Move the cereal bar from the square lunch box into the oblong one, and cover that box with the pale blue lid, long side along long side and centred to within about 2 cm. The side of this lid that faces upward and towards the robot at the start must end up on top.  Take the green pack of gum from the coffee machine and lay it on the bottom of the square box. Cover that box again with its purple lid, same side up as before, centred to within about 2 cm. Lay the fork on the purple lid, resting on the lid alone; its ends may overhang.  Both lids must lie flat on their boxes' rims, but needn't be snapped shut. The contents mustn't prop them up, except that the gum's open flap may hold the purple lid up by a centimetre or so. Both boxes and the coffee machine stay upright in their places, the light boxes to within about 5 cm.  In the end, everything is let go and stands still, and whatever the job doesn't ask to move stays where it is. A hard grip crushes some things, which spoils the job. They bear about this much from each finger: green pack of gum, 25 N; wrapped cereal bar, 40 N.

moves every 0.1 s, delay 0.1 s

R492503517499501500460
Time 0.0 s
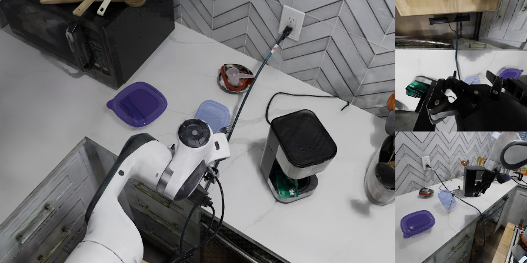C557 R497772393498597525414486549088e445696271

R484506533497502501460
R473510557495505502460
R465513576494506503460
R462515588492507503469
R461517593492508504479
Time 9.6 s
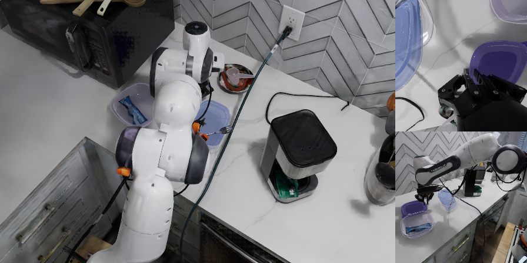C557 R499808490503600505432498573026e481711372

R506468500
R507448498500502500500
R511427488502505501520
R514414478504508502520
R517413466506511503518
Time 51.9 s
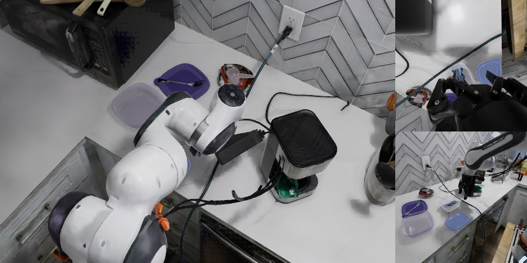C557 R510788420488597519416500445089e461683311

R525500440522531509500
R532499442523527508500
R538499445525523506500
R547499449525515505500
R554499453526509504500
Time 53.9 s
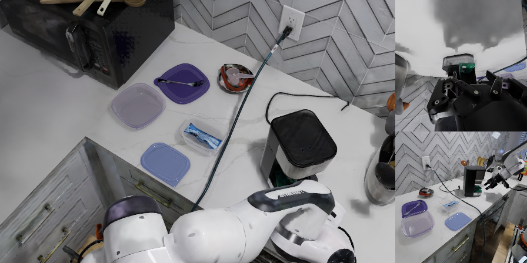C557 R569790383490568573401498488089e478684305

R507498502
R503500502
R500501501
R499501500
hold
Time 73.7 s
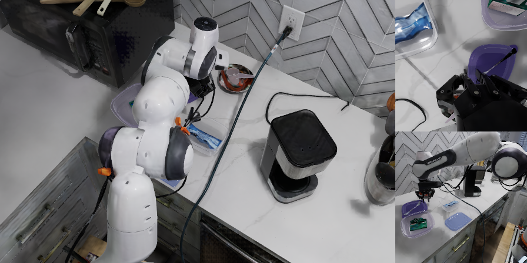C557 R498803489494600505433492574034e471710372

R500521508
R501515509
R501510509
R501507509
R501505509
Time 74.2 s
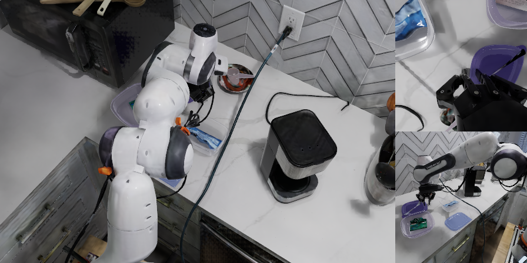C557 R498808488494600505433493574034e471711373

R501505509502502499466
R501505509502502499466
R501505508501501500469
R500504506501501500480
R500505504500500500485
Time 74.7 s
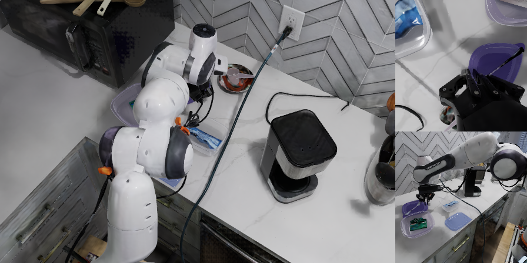C557 R498808489495600506434492574016e471711373

R500505504500500500485
R500504503500500500485
R501504502
R501504501
R501504501
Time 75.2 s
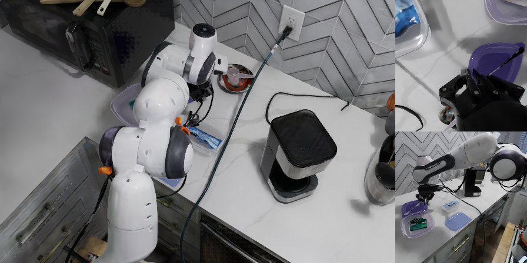C557 R498808490495600507434492575016e471711373

R501504501
R501504501
R501504500
R501504500
R501504500
R501504500
R501504500
R501504499
R501504499
R501495499
R501487499
R500467499
R499447498
R492430493
R485419486498499500490
R473426474497498499490
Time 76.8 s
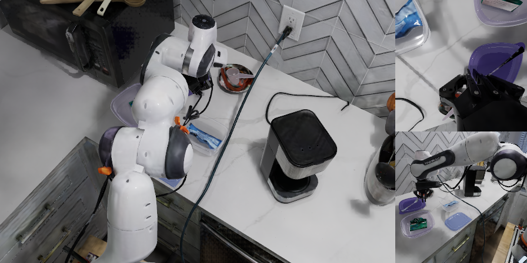C557 R496799493494599508434490575016e471710372

R465437464496496498490
R454457450495495497490
R445474438495494497490
R442489428495494498490
R442498423497494498490
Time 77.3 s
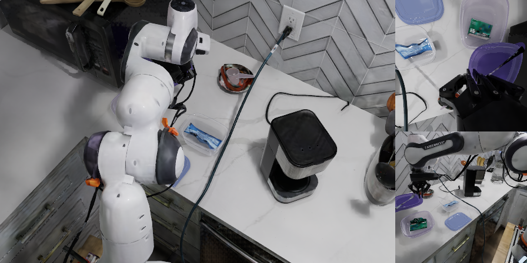C557 R480782485494600505431492571016e466701363

R451503427499495498490
R459507432500495498490
R470510442500496498490
R479513451501497499490
R490514464
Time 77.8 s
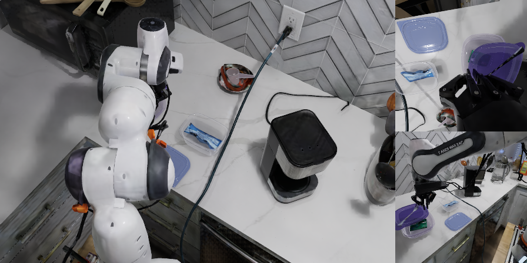C557 R462787466494600502427494568016e462691349

R497515474
R501512481
R502509486
R501505488
R501503490
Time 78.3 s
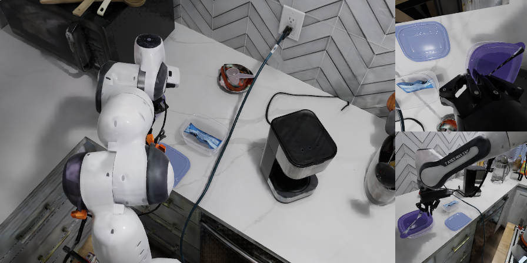C557 R460795461494600502427494568016e462690346

R500502491
R500502491
R500501490
R501500490
R501499490
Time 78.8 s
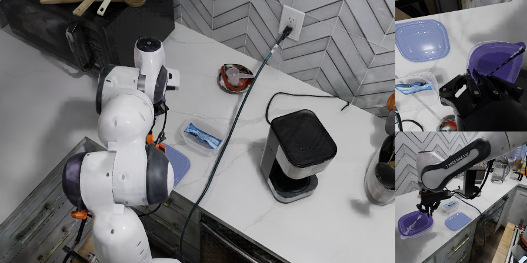C557 R460797461495600504427493568016e462690346

R500499490
R500499490
R500499490
R501498491
R501498491
R501498493
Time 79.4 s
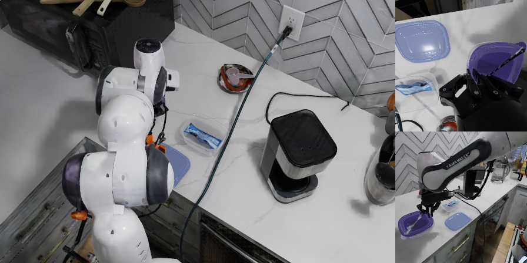C557 R460797460495600504426494567016e462690345

R502498495
R502497498
R502497501
R502496503
R502497503
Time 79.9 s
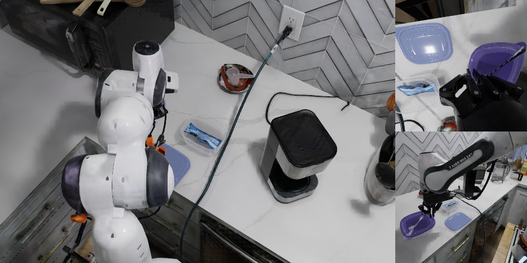C557 R460798458496600503426495567016e462689343

R501497503
R501497503
R500498503
R500498503
R499499502
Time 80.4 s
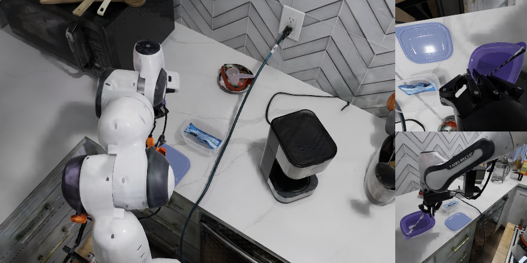C557 R460797458495600503426494567016e463689343

R499500502
hold
hold
hold
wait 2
R500500501499500500514
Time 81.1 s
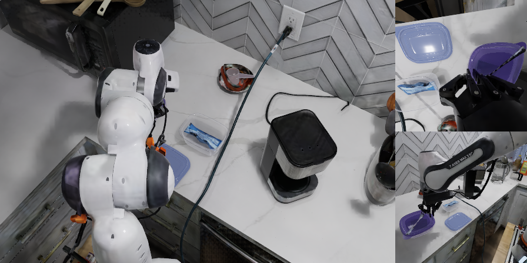C557 R460797458495600504426494567016e463689343

R500499501499500500513
R500490500499500500513
R501482498499500500505
R503476476498498498500
R505471454497496497500
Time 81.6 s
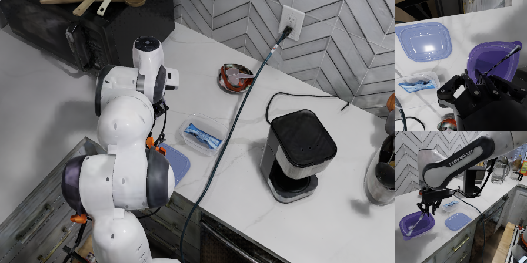C557 R460795459495600504426494567029e463689343

R500481430495493494505
R493493413494490492505
R483514422494489492500
R476529436495490492500
R479535458497494495500
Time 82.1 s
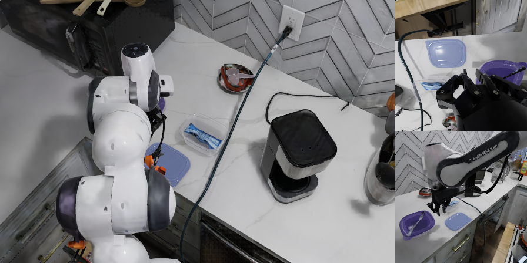C557 R461789442503600498419504559034e464684330

R484535476499497497500
R492524489
R497514495
R498507498
R498505499
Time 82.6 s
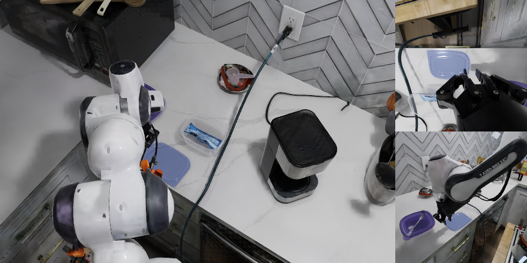C557 R456798432508599493416510553034e463684327

R498505499
R498504498
R498503498
R499501498
hold
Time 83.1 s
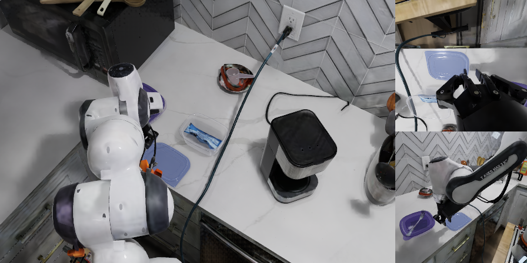C557 R455800432508600495416509554034e463684327

R501498499
R501498499
R501498499
R500498499
hold
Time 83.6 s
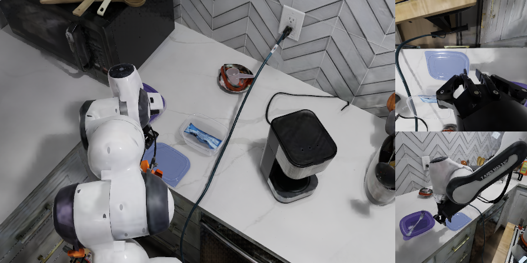C557 R455800432508600495417509554034e463684326

hold
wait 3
R503510499
R505519499
R505524499
R505527501
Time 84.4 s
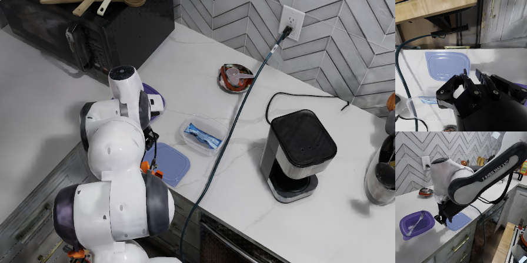C557 R456801430508600495417509555034e464684326

R503524503
R503520504
R502514505
R502509505
R503506505
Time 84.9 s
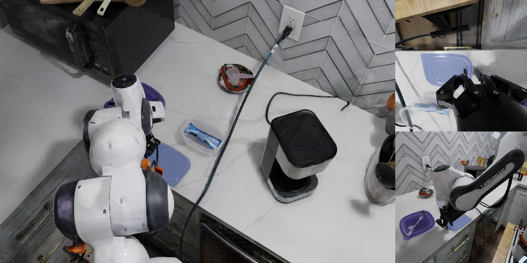C557 R456808429508600495417509554034e463684328

R503505505
R503504505500500500466
R502504505500500500466
R502503504500500500469
R501502503500500500480
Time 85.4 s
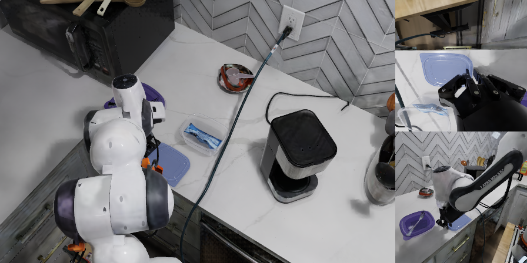C557 R456808430508600495417509555021e463684329

R501503502500500500488
R501502502500500500489
R501502501499500500489
R501502501
R500502500
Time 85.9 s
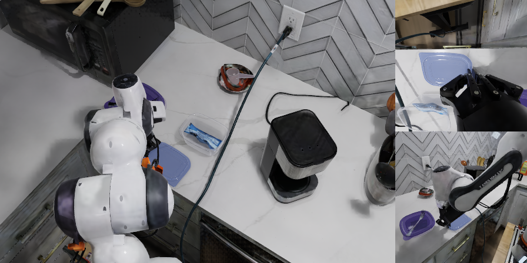C557 R457808431508600496417509555011e463684330

R500502499
R499502499
R499502498
R499502498
R499502498
R499502498
R499502498
R499502498
R499502498
R499502498
R499493498
R499484498
R498463497
R498442496
R501425495500499501490
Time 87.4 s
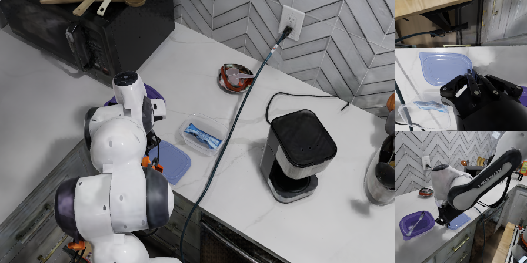C557 R457806432508600496417509555011e463684329

R504415494
R517424499500497502490
R530438505500497502490
R547460517499497503490
R559478527498497503490
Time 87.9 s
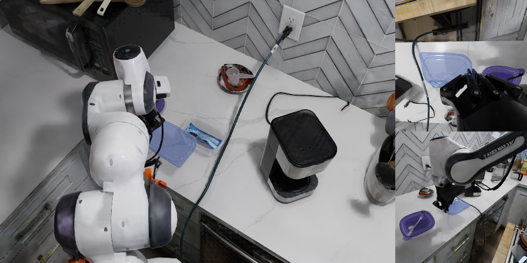C557 R463782436508600498416507554011e465683322

R558493530498497503490
R552502532497497503490
R538509529497497503490
R527511527498498503490
R513513519499498503490
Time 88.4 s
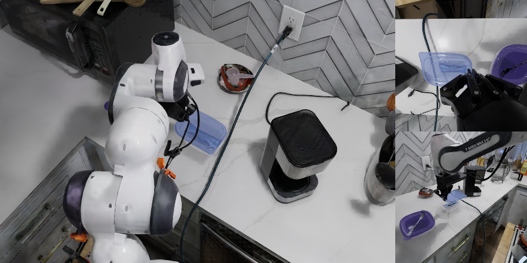C557 R486782446508600497415508553011e467685331

R503515514500498503490
R497513508500499503490
R494511504501499503490
R493507503501499503490
R493505501501499503490
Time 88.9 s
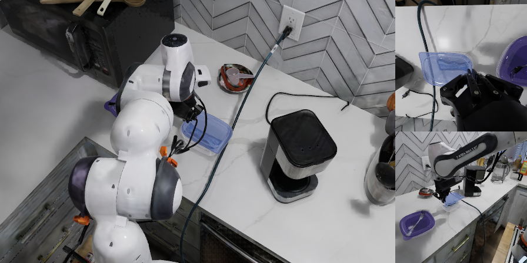C557 R490790450508600496415509552011e467687339

R493504500501499503490
R493503499501499503490
R492500499502499503490
R492500498501499504490
R492500497501499504490
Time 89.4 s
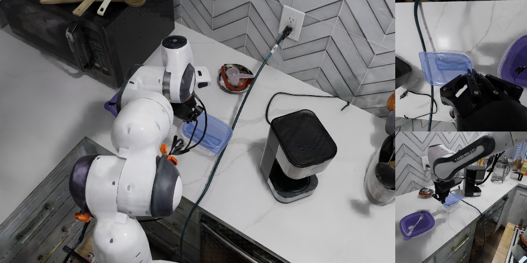C557 R490792451508600496415510552011e467688341

R492500497501500504490
R492500497501500503490
R492500497501500503490
R493500497501499503490
R494500496
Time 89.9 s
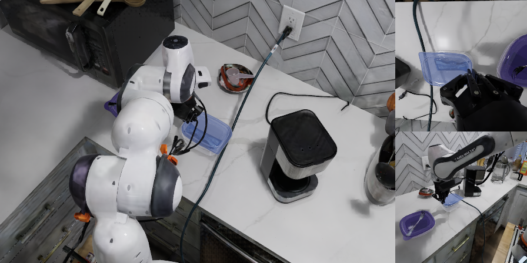C557 R490792451507600496415508552011e467688341

R494500496
R494500496
R495500496
R495500496
R495500496
R495498496500500501514
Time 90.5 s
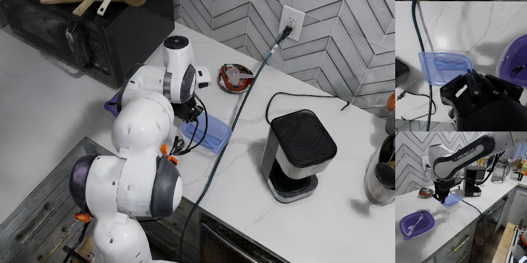C557 R489792451506600497414507551011e467688341

R495497496500500501514
R496490496500500501514
R497482495500500500505
R497463491
R496445485
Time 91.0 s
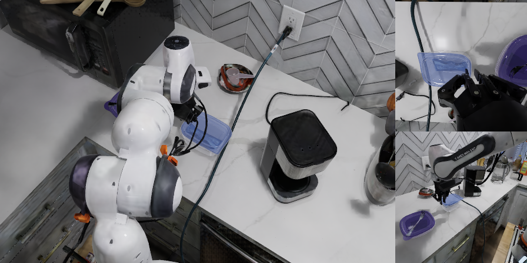C557 R489791451505600497414506551025e467687339

R496426476
R495413470
R496416469499500499528
R497424471499499498528
R499448479498500497526
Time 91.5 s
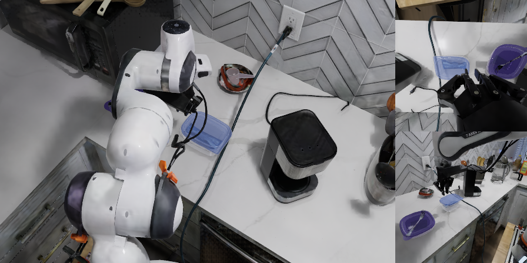C557 R487769444502600499414503552032e468684328

R501470487498500496516
R502485493497500496506
R503492496497500496500
R503493496497500496500
R503492497497500496500
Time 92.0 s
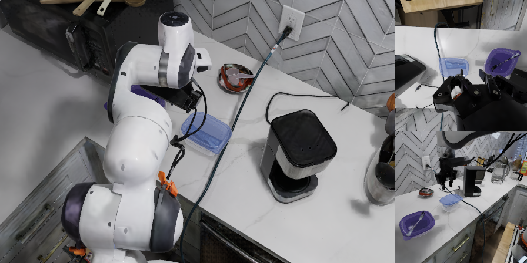C557 R486760441502600499414502551053e468683323

R502492498498501497500
R501493500
R501495501
R501498501
hold
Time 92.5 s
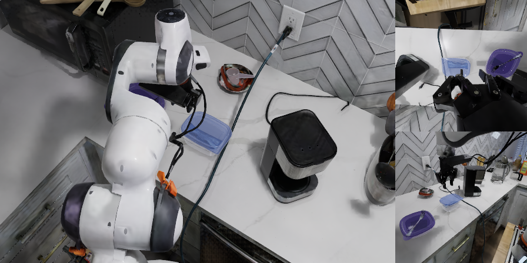C557 R487758440505600497414506551053e468683323

hold
hold
hold
hold
hold
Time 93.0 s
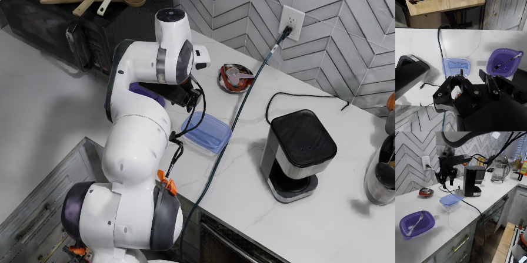C557 R487758440505600497415506552053e468683323

hold
hold
hold
hold
hold
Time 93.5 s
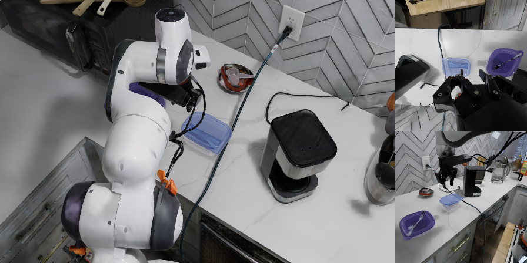C557 R487758440505600497415506552053e468683323

hold
hold
hold
hold
hold
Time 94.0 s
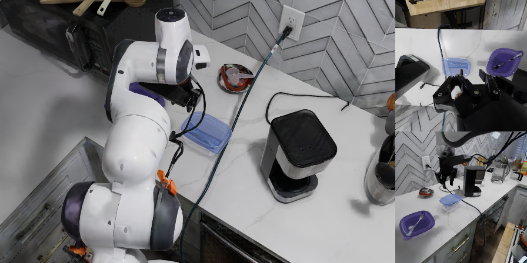C557 R487758440505600497415506552053e468683323

done
